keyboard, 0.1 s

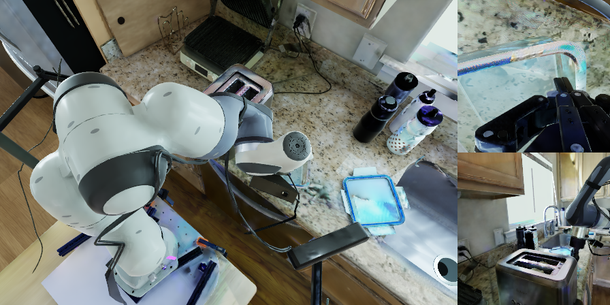R 131 916 393, -6 97 25, -92 -15 36, 0. Camera 984, -1 90 45, 100 1 0

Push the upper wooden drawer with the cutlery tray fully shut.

> a2 w3
